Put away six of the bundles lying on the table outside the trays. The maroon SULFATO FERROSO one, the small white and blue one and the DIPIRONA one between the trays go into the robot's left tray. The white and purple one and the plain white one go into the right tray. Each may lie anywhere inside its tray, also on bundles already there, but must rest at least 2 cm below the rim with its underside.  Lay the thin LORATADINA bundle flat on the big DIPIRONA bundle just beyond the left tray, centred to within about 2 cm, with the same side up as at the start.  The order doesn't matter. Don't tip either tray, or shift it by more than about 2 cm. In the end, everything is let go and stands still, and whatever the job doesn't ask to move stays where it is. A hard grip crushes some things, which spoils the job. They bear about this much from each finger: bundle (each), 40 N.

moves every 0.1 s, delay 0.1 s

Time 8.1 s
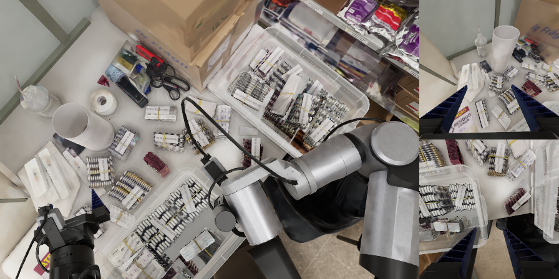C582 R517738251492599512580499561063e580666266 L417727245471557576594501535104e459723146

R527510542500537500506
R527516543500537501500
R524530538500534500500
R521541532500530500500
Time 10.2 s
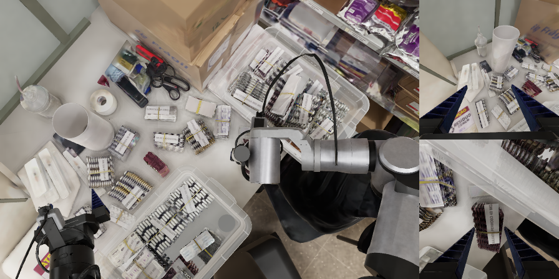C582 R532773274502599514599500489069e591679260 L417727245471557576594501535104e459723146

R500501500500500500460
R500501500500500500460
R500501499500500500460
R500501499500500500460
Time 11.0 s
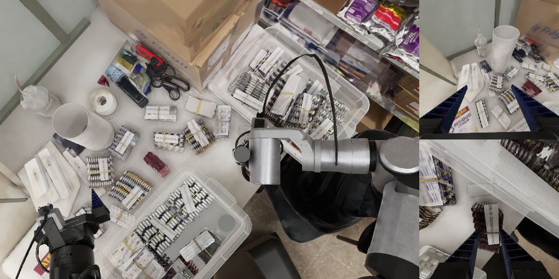C582 R533771273502599513599499489044e592677260 L417727245471557576594501535104e459723146

R496454497501501501490
R491442495501503501490
R489435493501504501490
R481436491502504501490e489481509
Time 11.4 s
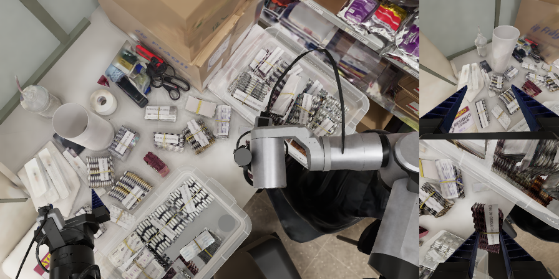C582 R531749270503599512599499485044e591670263 L417727245471557576594501535104e459723146

R476442488502505501490e479483510
R464463481501504502490
R458480480501504501490
R457493464500505500490
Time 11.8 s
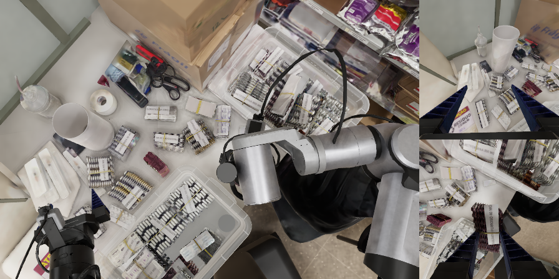C582 R521734263503599513597500478044e582665266 L417727245471557576594501535104e459723146

R458496455501507500490e445497504
R465498446501506500490e446494500
R471497444501505500490
R475501439500504500490
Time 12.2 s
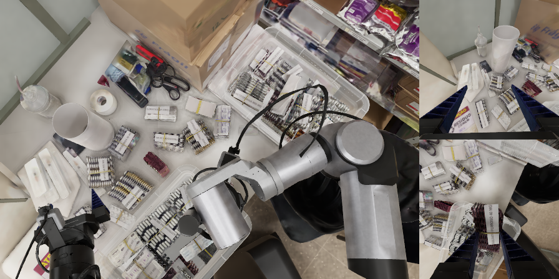C582 R505733243505599513594500467044e560666266 L417727245471557576594501535104e459723146

R477503439500505500490
R480514445501504500490e450499482
R482525451501503500490e455499480
R489530470
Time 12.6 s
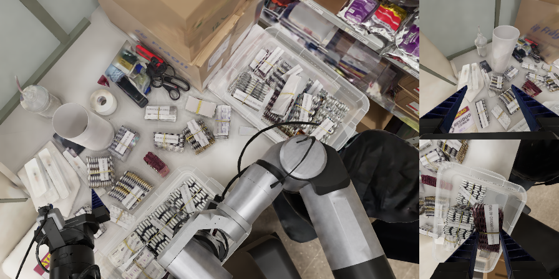C582 R496738218505599512591500459044e540669260 L417727245471557576594501535104e459723146

R494531483501502499490
R499526494
R501520497e496496499
R500513500e497490502
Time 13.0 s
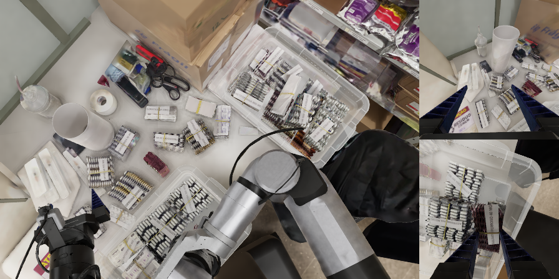C582 R494749211506599512590500457044e533673255 L417727245471557576594501535104e459723146

R500509504
R499505503500500501518
R500502501500500500518
R500500501500500500515
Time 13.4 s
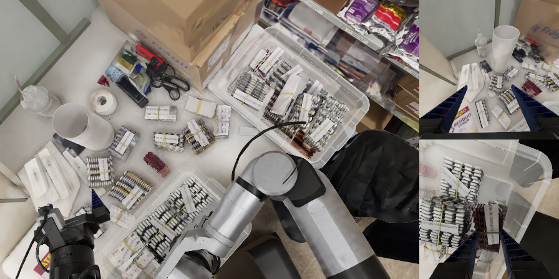C582 R493753212506599512590500457058e532671255 L417727245471557576594501535104e459723146

Re498494501
Re498494501
R500499503
hold
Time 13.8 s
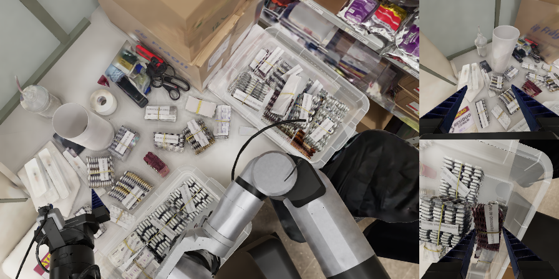C582 R493753212506599512591500457060e532670256 L417727245471557576594501535104e459723146

hold
hold
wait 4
R501488502
R501476504
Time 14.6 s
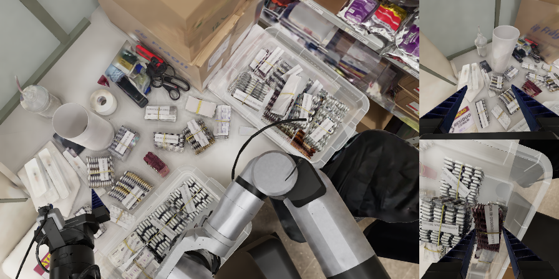C582 R494751212507599512590499457060e533668257 L417727245471557576594501535104e459723146

R502468523501499500500
R505467539502498500500
R508476556503498500500
R511485563502496500500
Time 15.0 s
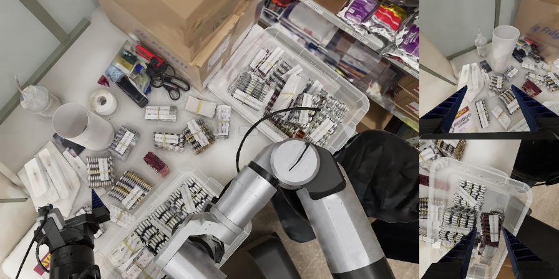C582 R496741223507599514591499460060e539662261 L417727245471557576594501535104e459723146

R513493567502497500500
R512498565502498499500
R513500566503498499500
R513501567503497499500
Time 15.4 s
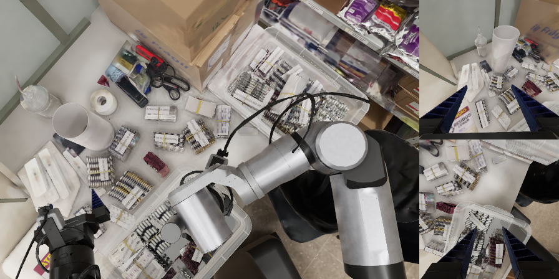C582 R501737254507598518594500466060e556656267 L417727245471557576594501535104e459723146

R514502567502497499500
R514502567502498499500
R515508567503498499500
R514515566503498499500
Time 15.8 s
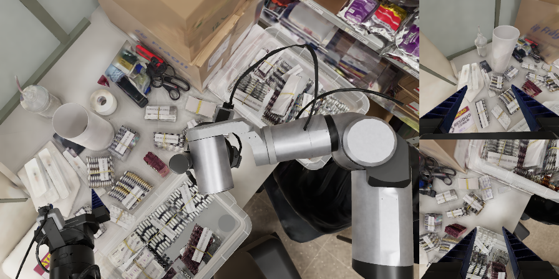C582 R506738278506597522596500472060e564655268 L417727245471557576594501535104e459723146

R514529556502499499500e503522499
R512540546501500499500e498529498
R507541523
R504533511500500500500
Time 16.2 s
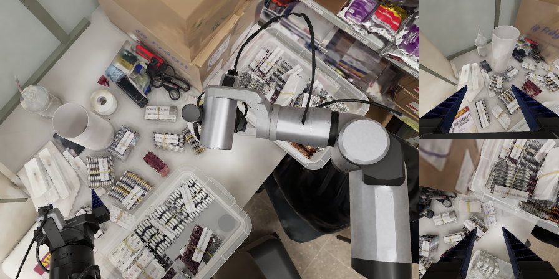C582 R510750300507597525597500474060e565662268 L417727245471557576594501535104e459723146

R501519502
R502507500
hold
hold
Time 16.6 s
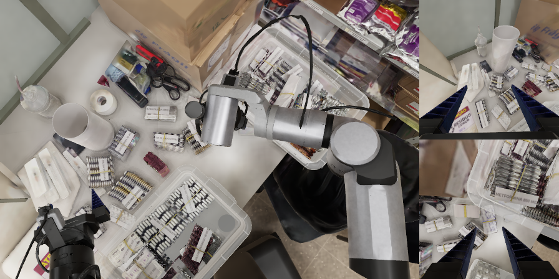C582 R511756301507597525597500474060e564667267 L417727245471557576594501535104e459723146

R500511500
R500522500
R502529498
R502529499
R502523499
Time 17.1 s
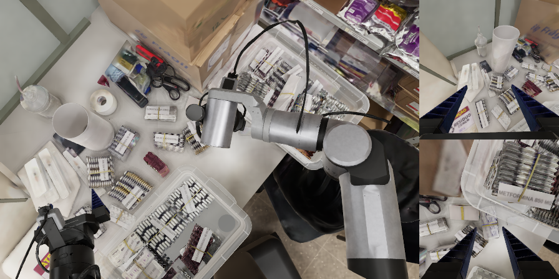C582 R510765301506597525597501475060e562670266 L417727245471557576594501535104e459723146

R502518499
R501513500
R501511499
R501506500
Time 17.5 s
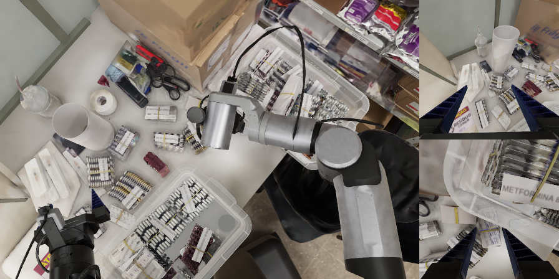C582 R510770301506597525597500475060e561673265 L417727245471557576594501535104e459723146

R501503499
R501502499500500500460
R500502499500500500460
R501502499500500499460
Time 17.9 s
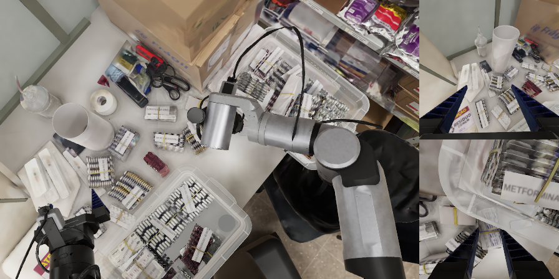C582 R510771301506597525597500475042e561674265 L417727245471557576594501535104e459723146

R501502499500500499463
R501501499500500500463
R501501499500500500463
hold
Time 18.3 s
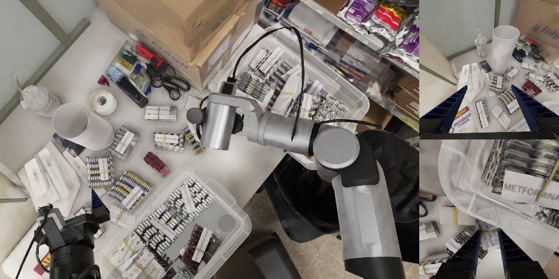C582 R510771301506597525597500475037e561674265 L417727245471557576594501535104e459723146

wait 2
R503498492
R506496484
R508489473500496500490
R509482466500494500490
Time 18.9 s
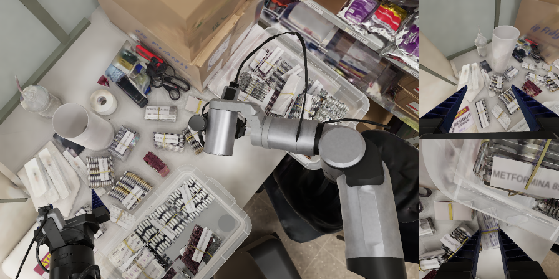C582 R513770295507597525597500475037e565672266 L417727245471557576594501535104e459723146

R505466473500493500490
R500453484500491501490
R494437495501490502490e517473504
R494431496501488501490e515473502
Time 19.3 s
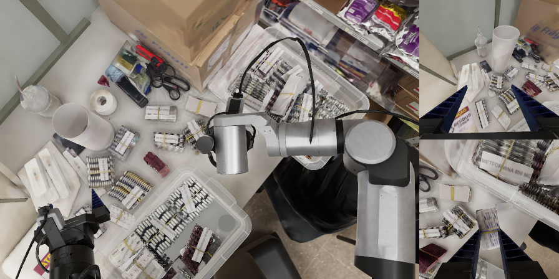C582 R516754286505597525599498487037e574664267 L417727245471557576594501535104e459723146

R502439501501488502490
R513450506501489502490
R537469514501488501490
R550482520501486501490
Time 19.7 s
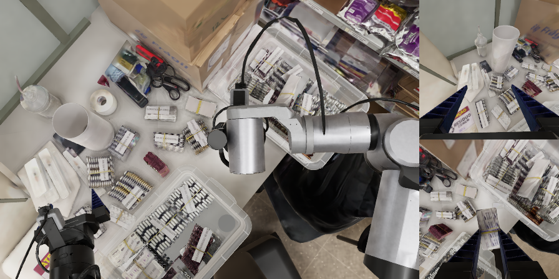C582 R520736287500597525600499502037e583655267 L417727245471557576594501535104e459723146

R562493522501487500490
R561496522501486501490
R563498522500487501490e548486470
R563498523500487500490e539486471
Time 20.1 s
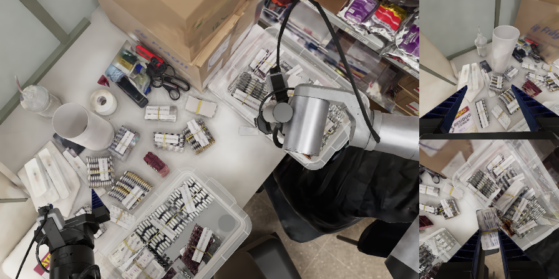C582 R548733297493597524596500527037e606646257 L417727245471557576594501535104e459723146

R563497524501488500490
R564497525501489501490
R564501525501490500490
R564506525501492500490
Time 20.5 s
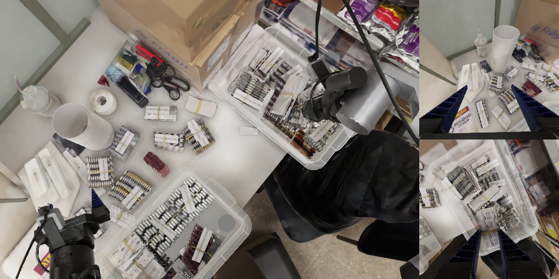C582 R574733307488597522589500545037e617641248 L417727245471557576594501535104e459723146

R550522519501494500490
R539536516501496499490
R517541506500497500490
R506537503
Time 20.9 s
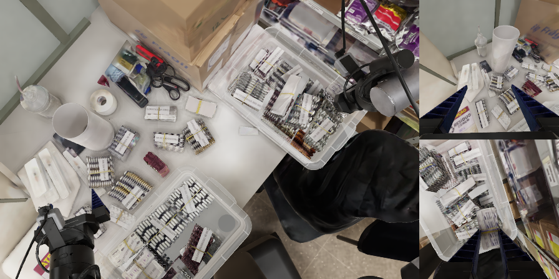C582 R590746312487597522586500552037e618644247 L417727245471557576594501535104e459723146

R500528502
R500520502
R500512503
R499509502
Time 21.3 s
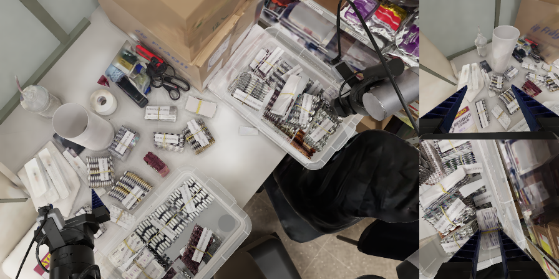C582 R590756312487597522585500552037e617649249 L417727245471557576594501535104e459723146

R499504502501499500514
R499501502501499500511
R499500502500499500509
R498499502
